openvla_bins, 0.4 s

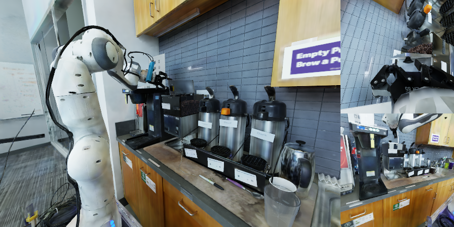R -1 -223 994, 95 22 21, -19 97 -16, 63. Camera 474, -3 -98 -18

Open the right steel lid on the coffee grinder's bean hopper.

87 86 113 128 128 127 255
